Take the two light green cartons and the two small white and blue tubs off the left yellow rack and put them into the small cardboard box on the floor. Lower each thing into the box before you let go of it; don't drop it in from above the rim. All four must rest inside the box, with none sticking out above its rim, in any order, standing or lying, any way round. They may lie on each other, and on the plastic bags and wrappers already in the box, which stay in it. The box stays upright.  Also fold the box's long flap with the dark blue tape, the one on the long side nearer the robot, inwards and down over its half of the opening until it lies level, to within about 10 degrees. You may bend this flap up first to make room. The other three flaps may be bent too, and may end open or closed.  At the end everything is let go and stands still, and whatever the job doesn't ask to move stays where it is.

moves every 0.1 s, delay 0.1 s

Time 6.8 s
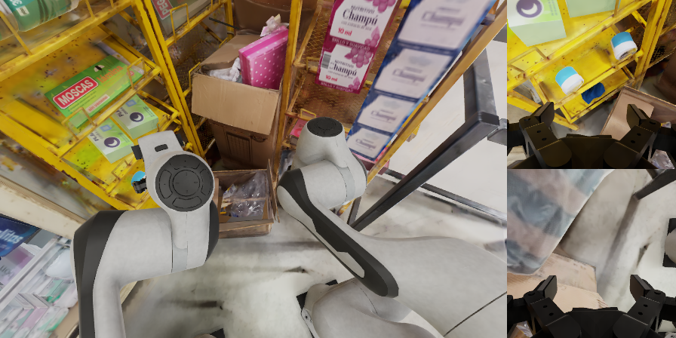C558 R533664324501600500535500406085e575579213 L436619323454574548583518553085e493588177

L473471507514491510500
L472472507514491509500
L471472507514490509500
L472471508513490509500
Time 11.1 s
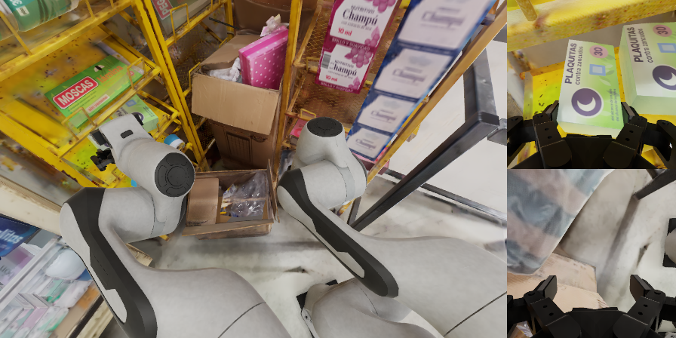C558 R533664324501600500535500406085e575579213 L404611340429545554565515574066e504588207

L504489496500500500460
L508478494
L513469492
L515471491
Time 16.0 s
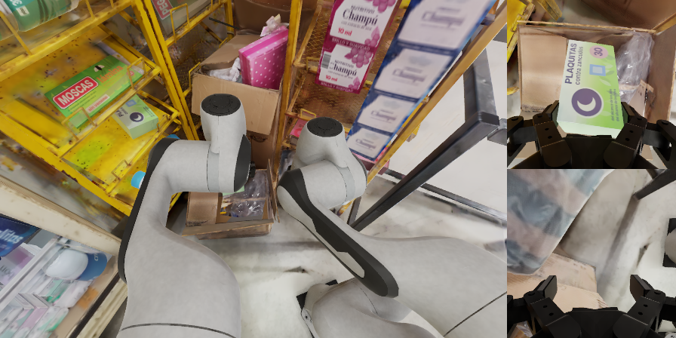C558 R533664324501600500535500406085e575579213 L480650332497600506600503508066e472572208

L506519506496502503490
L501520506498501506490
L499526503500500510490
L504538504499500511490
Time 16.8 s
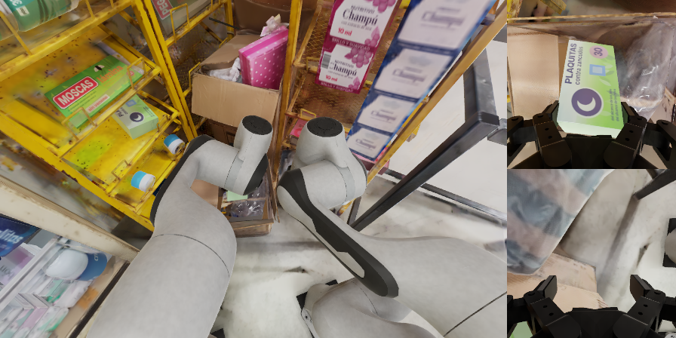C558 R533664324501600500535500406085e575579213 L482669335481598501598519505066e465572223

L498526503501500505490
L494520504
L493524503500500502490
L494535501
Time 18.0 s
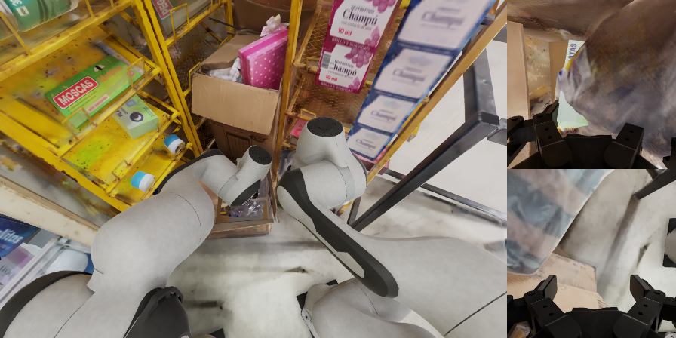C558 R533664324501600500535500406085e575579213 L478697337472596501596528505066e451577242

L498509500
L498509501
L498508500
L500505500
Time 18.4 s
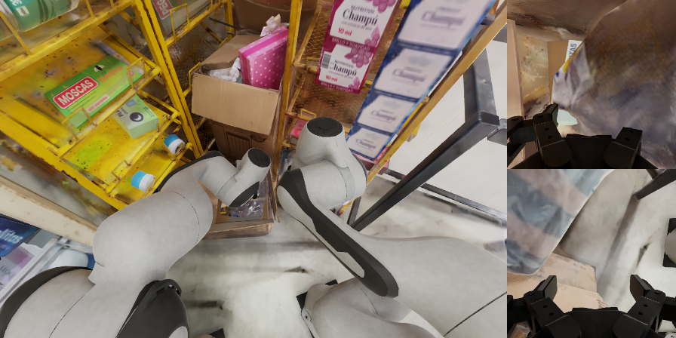C558 R533664324501600500535500406085e575579213 L477700337472596501596528505066e450578244

L500503500
hold
hold
hold
L500501500501500501514
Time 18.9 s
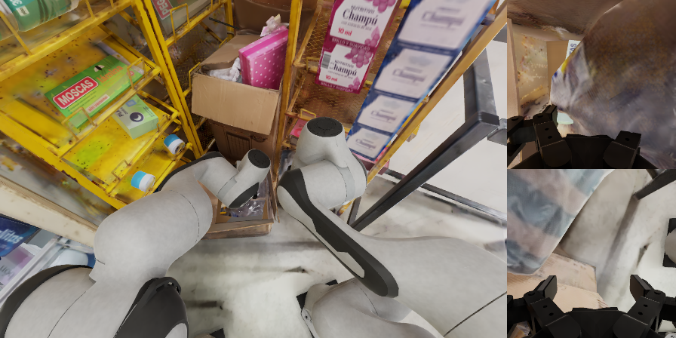C558 R533664324501600500535500406085e575579213 L477701337472596501596528505066e450578244

L500500500500500501514
L500500500500500500514
L500500500500500500508
hold
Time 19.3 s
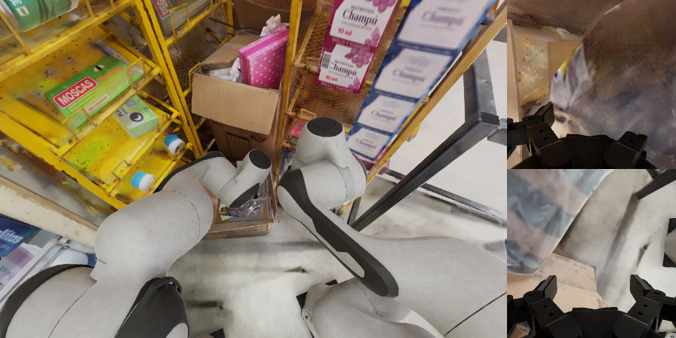C558 R533664324501600500535500406085e575579213 L477701337471596502596529505080e450578245

hold
hold
hold
hold
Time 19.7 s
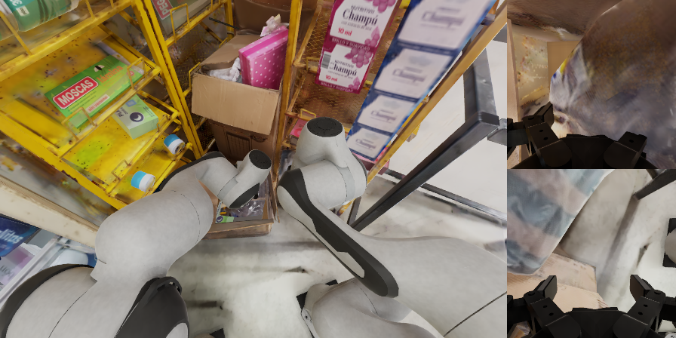C558 R533664324501600500535500406085e575579213 L477701337471596502596529505080e451577243

L505477499500500500505
L511454498500500500505
L510437498501499501500
L506442497502498501500
L491451502507496502500
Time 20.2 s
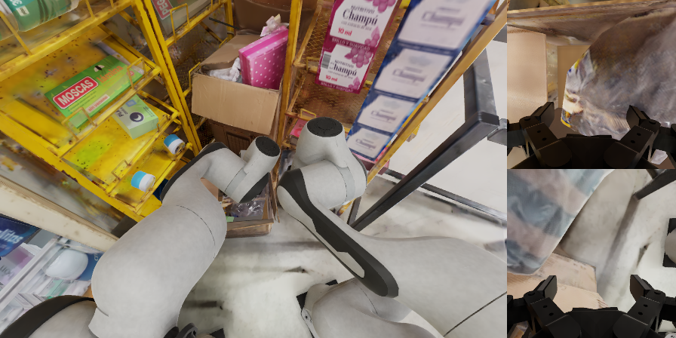C558 R533664324501600500535500406085e575579213 L481682337471595504595529507085e459574232

L480452505512494503500
L474456505515494505500
L471462505515493505500
L469466508515492505500
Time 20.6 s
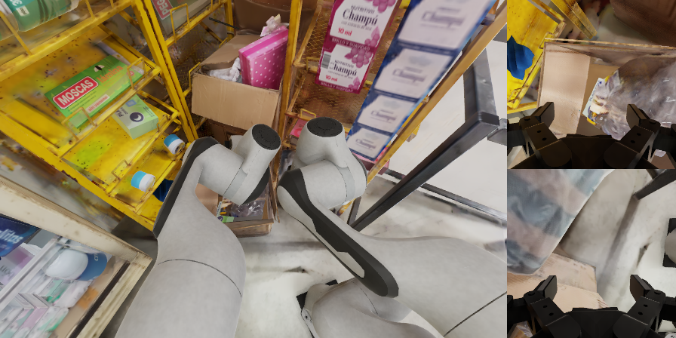C558 R533664324501600500535500406085e575579213 L474664339466593516593531518085e469572216

L469465509515492505500
L470463508516493506500
L471463507516493506500
L470464507516492505500
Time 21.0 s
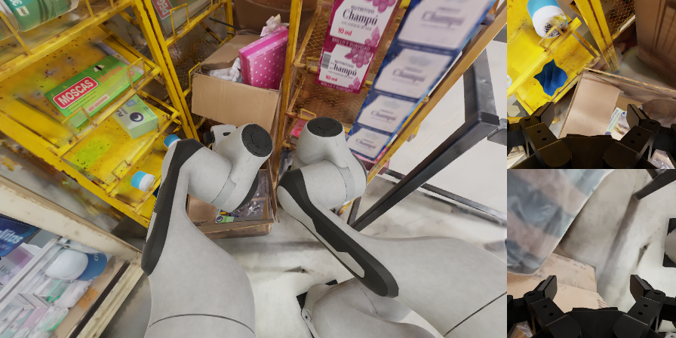C558 R533664324501600500535500406085e575579213 L460646344455583534587531539085e477574205

L469464508516492505500
L469463509516492506500
L470463508516492506500
L471463508516492506500
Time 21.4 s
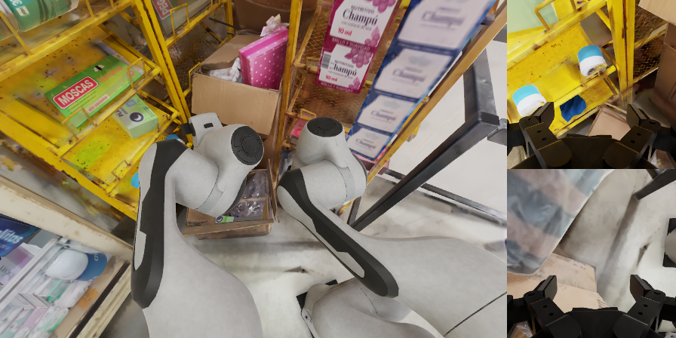C558 R533664324501600500535500406085e575579213 L447629347445569547579525556085e484577200

L470463508516492506500
L470463508515492506500
L471463509515492506500
L471462509516492506500
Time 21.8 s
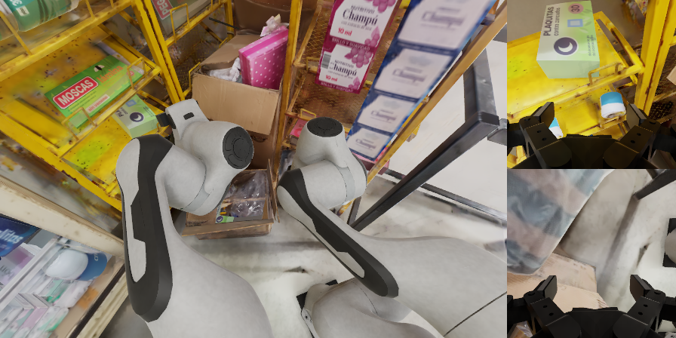C558 R533664324501600500535500406085e575579213 L434613351435553554570515569085e491580201

L471463509516492506500
L483480505509495504500
L496496503502499502500
L503503500
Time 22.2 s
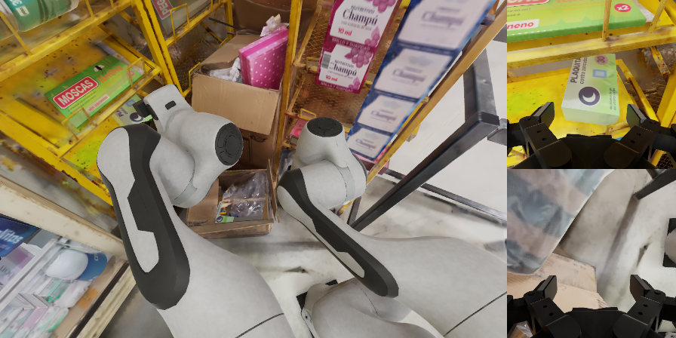C558 R533664324501600500535500406085e575579213 L425601353427539556563506577085e498583206

hold
hold
hold
hold
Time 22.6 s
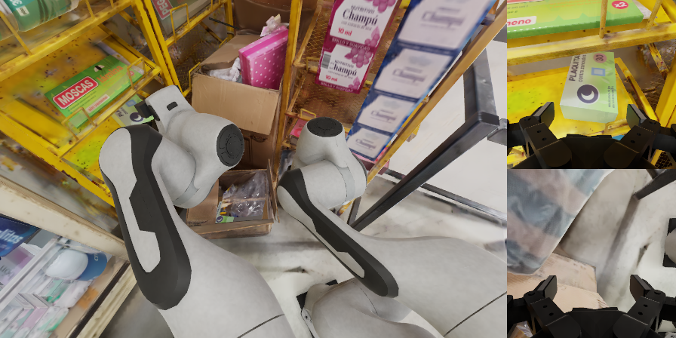C558 R533664324501600500535500406085e575579213 L425601353427539557564507577085e498583206

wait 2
L496504503501500499500
L492507505502500498500
L485510511
L484508513
L488505512
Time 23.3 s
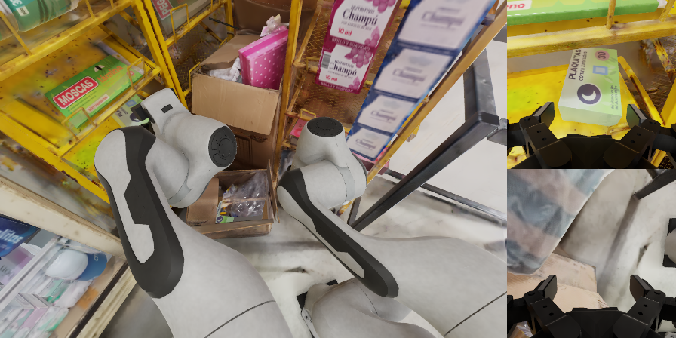C558 R533664324501600500535500406085e575579213 L421604356428539557564504577085e497583209

L492503509
L493503507
L492504507
L493503507
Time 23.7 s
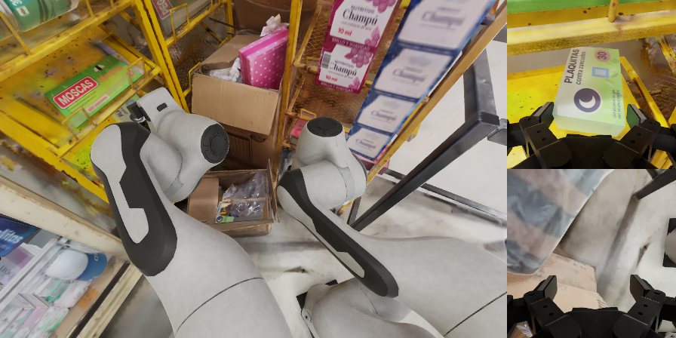C558 R533664324501600500535500406085e575579213 L418606359428539557564504577085e496582213

L495502506
L495502506
L494502506
L494502505
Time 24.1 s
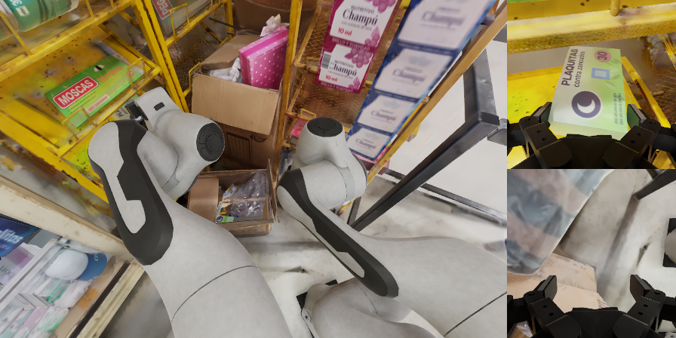C558 R533664324501600500535500406085e575579213 L416608361428539557564504577085e495582216

L497500503
hold
hold
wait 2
L499500501500500500460
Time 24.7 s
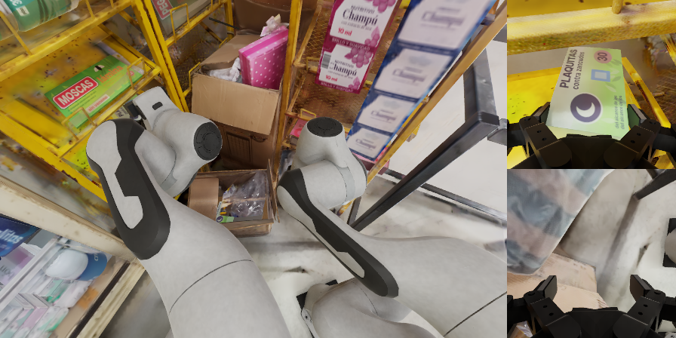C558 R533664324501600500535500406085e575579213 L415608362428539557564504577085e494582217

L500500501500500500460
L500500501500500500460
L499500500500500500460
L499500500500500500460
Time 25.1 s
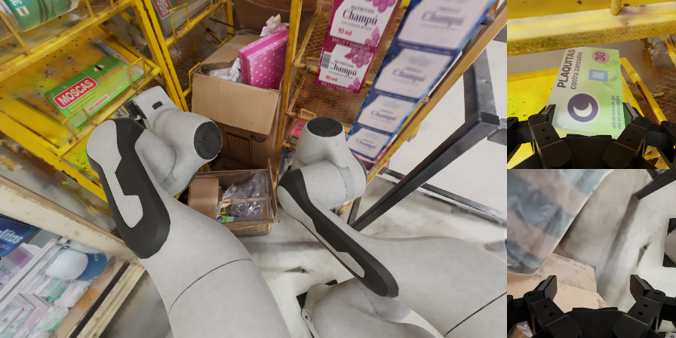C558 R533664324501600500535500406085e575579213 L415608362428539557564504577072e494582218

L499500500500500500460
L503486497504500503460
L506472495507501507490
L509466493507501509490
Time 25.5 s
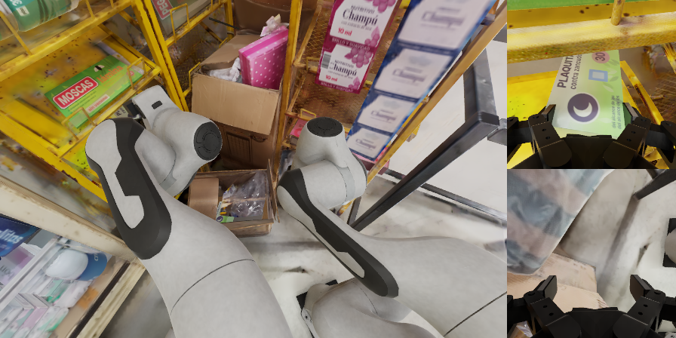C558 R533664324501600500535500406085e575579213 L415604362427536559564503577072e496582217

L509473493506500507490
L504485496503500503490
L501493498
L500500499
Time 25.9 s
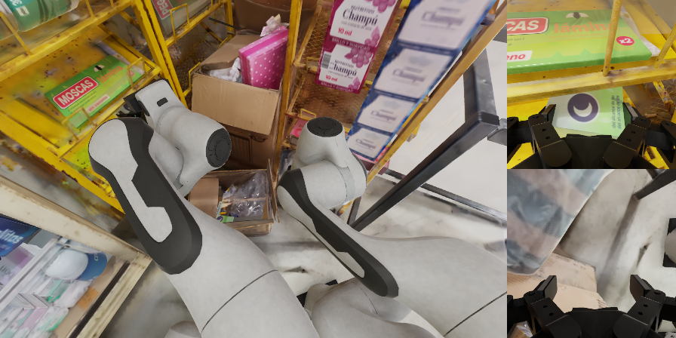C558 R533664324501600500535500406085e575579213 L418595360425526561564503577072e502587216

hold
L501498499
L501498499
L501498499
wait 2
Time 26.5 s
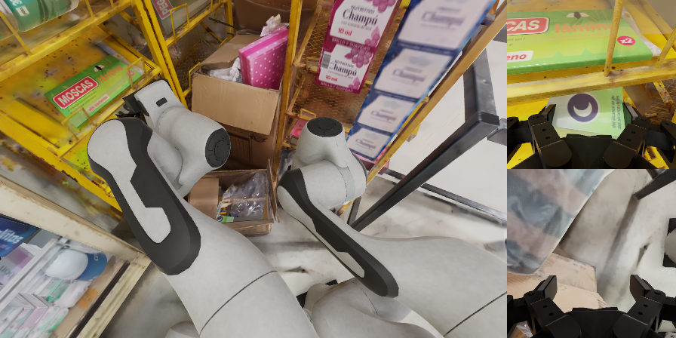C558 R533664324501600500535500406085e575579213 L418595360425526561564504577071e502586216

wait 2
L506499496499500499490
L512498492498500498490
L522499485495500494490
L527501481492499490490
L527501481492500490490
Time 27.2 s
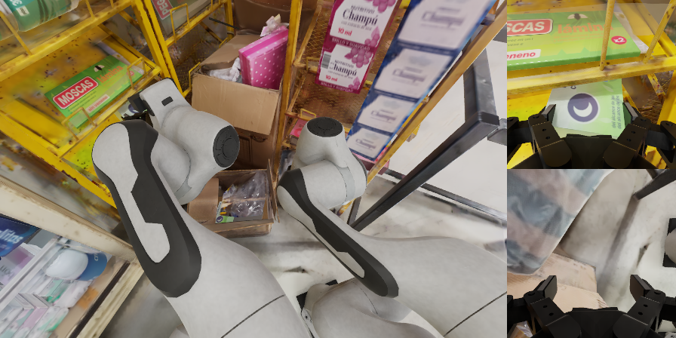C558 R533664324501600500535500406085e575579213 L422594357426530560564504577071e501586210

L527499482492500490490
L527502482491499489490
L526502483491500490490
L526501484491501491490
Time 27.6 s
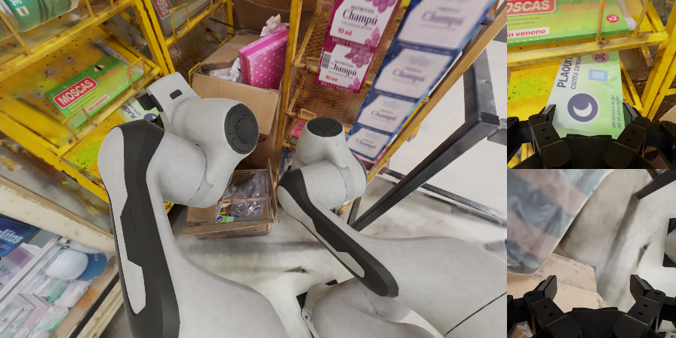C558 R533664324501600500535500406085e575579213 L436595347432550554564504577071e494582198

L526507483490501489490
L524506486492501490490
L523509490491504492490
L523519490489506491490
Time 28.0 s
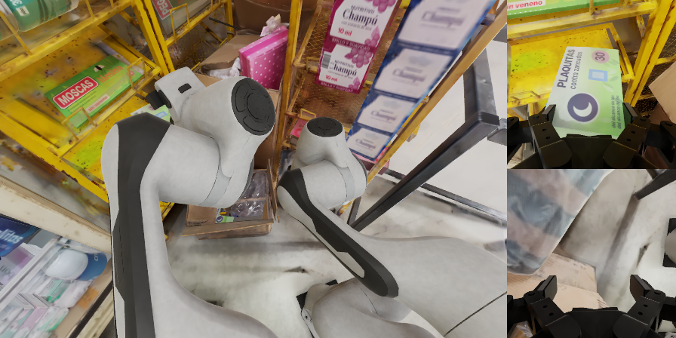C558 R533664324501600500535500406085e575579213 L446597340441565548566505575071e490581193

L518517494491505492490
L514516497492507495490
L516525498490509495490
L515524499493507494490
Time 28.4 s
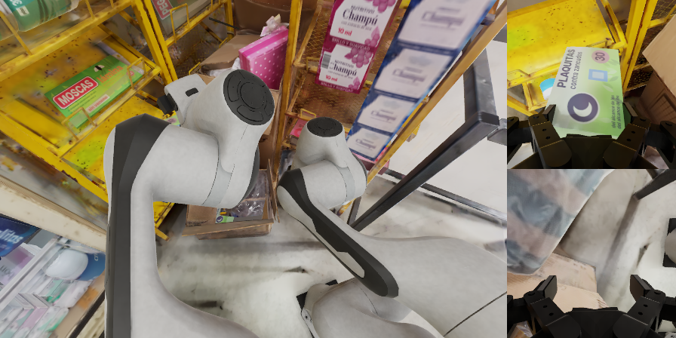C558 R533664324501600500535500406085e575579213 L454606337452577542574509567071e486579192

L512520499493507495490
L514524498491510495490
L513523500492508495490
L512522501493508495490
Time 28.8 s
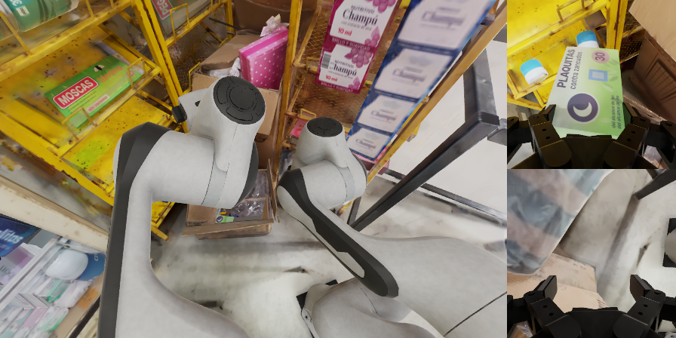C558 R533664324501600500535500406085e575579213 L460616336463585537582511556071e481577193

L515525499491510494490
L513523499492507495490
L511521500493507496490
L515524499491510495490
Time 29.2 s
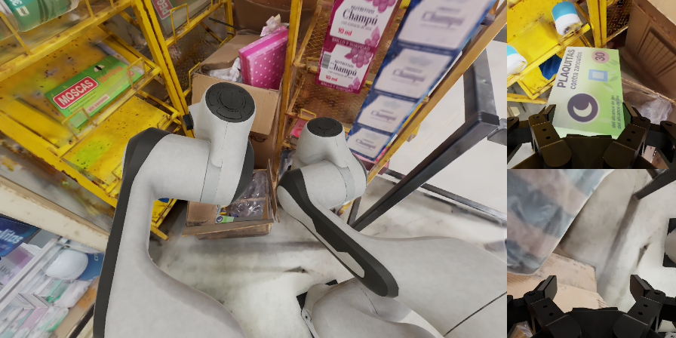C558 R533664324501600500535500406085e575579213 L465626336473591531589511544071e476575196

L514522499492507495490
L511522501492507495490
L515523499491510495490
L515522499492507495490
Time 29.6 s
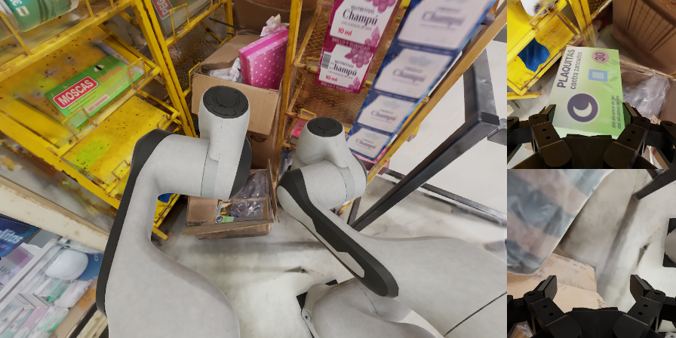C558 R533664324501600500535500406085e575579213 L471636335483596521595510531071e473573201

L512521500493507495490
L515524499491510494490
L514522499492508495490
L511523502495506495490
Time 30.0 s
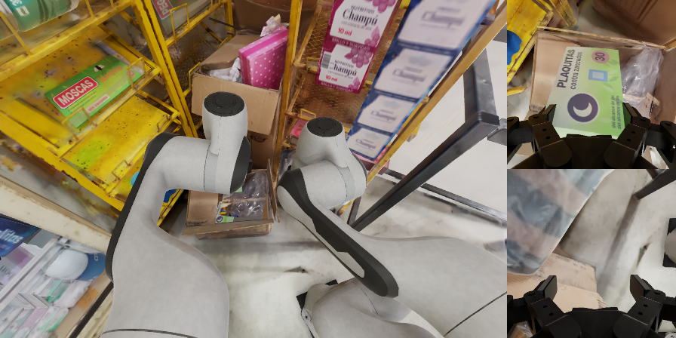C558 R533664324501600500535500406085e575579213 L477647334493599510598505518071e468572207

L512524500496507494490
L516532499495507492490
L512534502500504491490
L509532503504502490490
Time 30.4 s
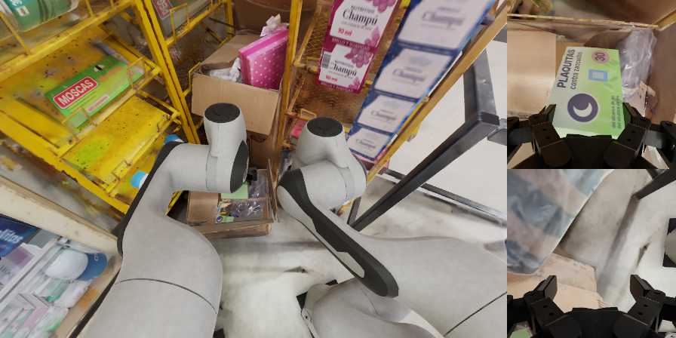C558 R533664324501600500535500406085e575579213 L483658334503600504600497508071e465571213

L508534500506502490490
L505521500503501494490
L505520503504500495490
L507525505505499493490
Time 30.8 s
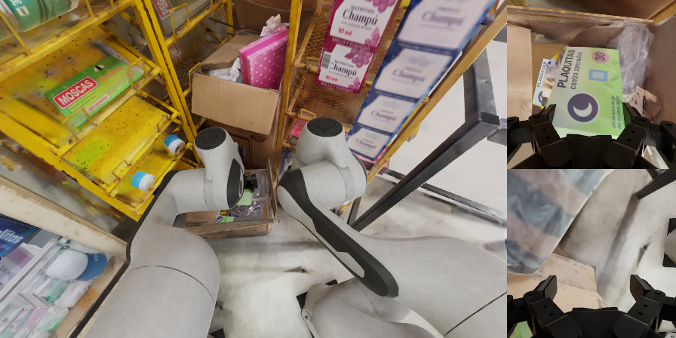C558 R533664324501600500535500406085e575579213 L485670334514599510599485506071e464571214

L509538504506499491490
L504527502503500495490
L506520506502500498490
L509523507501500499490
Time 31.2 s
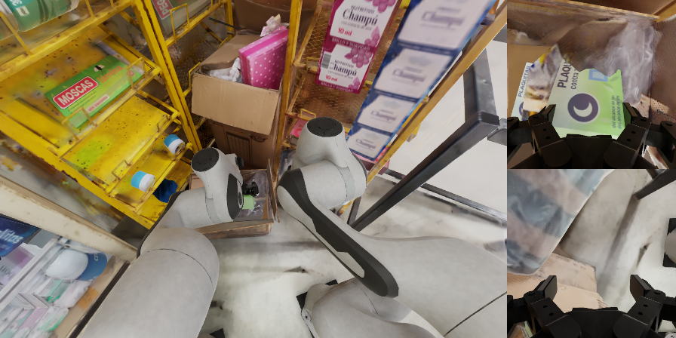C558 R533664324501600500535500406085e575579213 L487682335522596515597477505071e462571220

L510535507501499498490
L506526506
L504516506
L506514504
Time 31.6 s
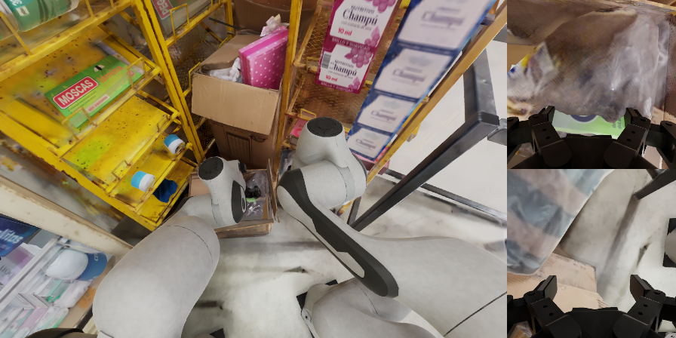C558 R533664324501600500535500406085e575579213 L490693337524596516597474506071e459572228

L506518504
L504515505
L503509504
L504507503
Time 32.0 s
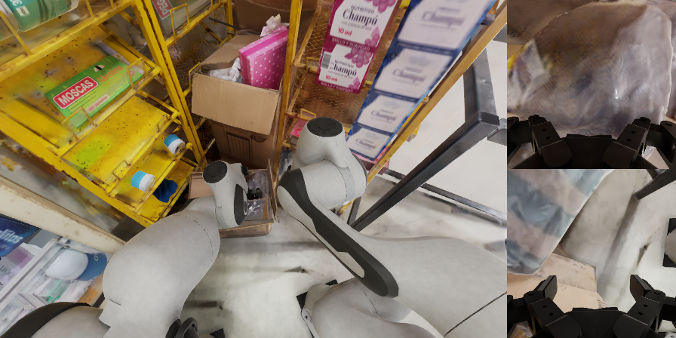C558 R533664324501600500535500406085e575579213 L492699338524596516597475505071e457574234

L503507503
L502507503
L502507503
L503507503
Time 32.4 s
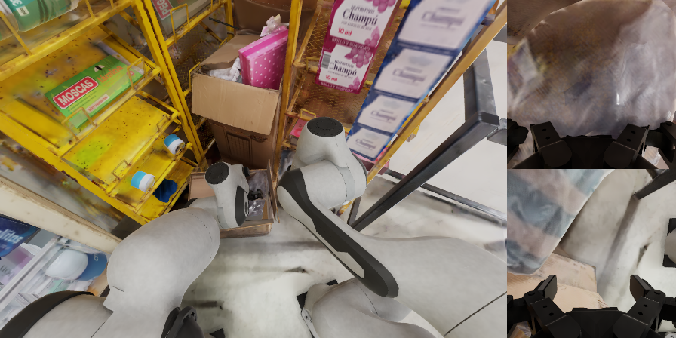C558 R533664324501600500535500406085e575579213 L493702338524596516597475505071e457575237

L502505503
L502502502
L502500502
L501500502
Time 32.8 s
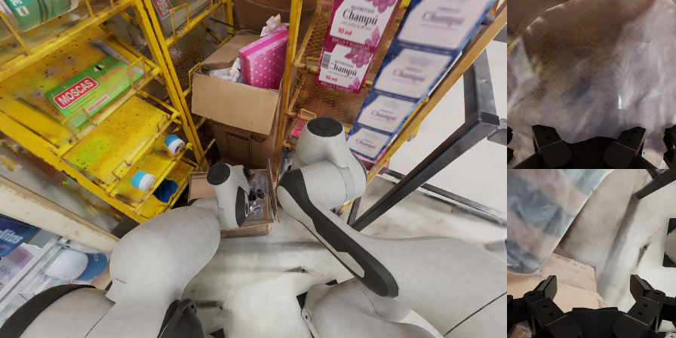C558 R533664324501600500535500406085e575579213 L493703339524596516597475505071e456575238

hold
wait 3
L501500500500500500514
L501500500500500500514
L500500500500500500514
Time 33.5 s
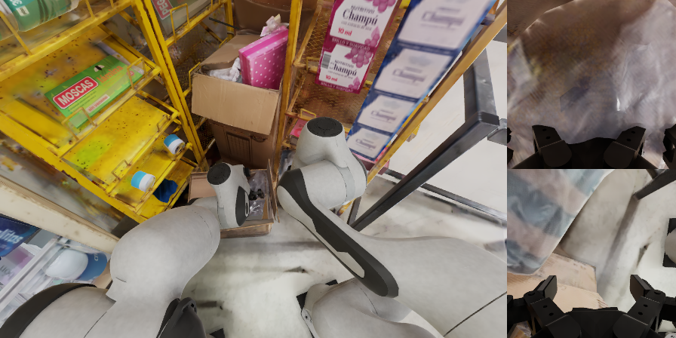C558 R533664324501600500535500406085e575579213 L493703339524596516597475506074e456575239

L500500500500500500509
hold
hold
hold
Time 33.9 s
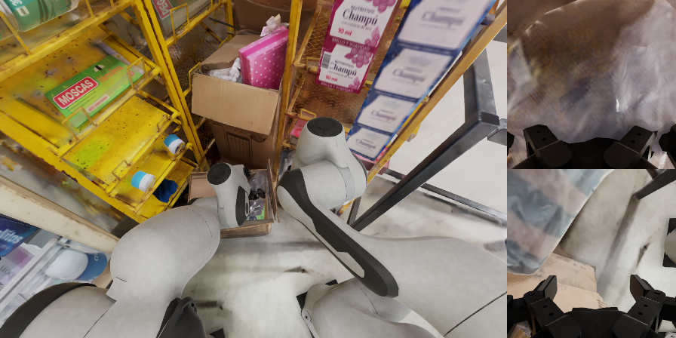C558 R533664324501600500535500406085e575579213 L493703339524596517597475506085e456575238

hold
L494477495500500500493
L488455491501501500493
L481440489501499501495
L480446490502497502500
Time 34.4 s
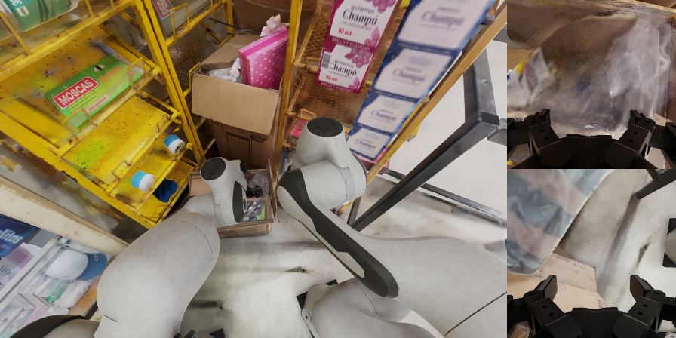C558 R533664324501600500535500406085e575579213 L491694339524596517597475505078e458573231

L473459500504493506500
L467464506506489509500
L467473509507487511500
L470479511508487511500
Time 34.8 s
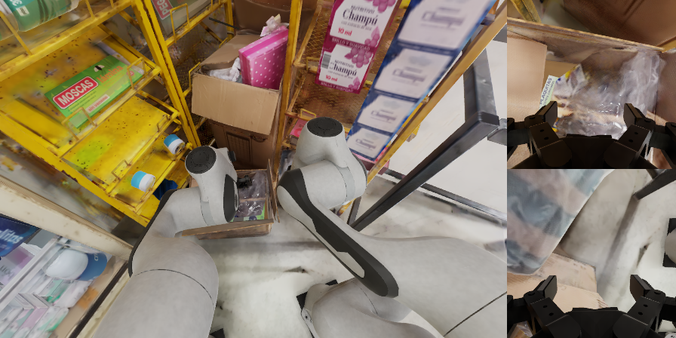C558 R533664324501600500535500406085e575579213 L478672339512595527597484516078e465571212

L470483513509487511500
L468482513510487511500
L468480513511489511500
L468480513512490511500
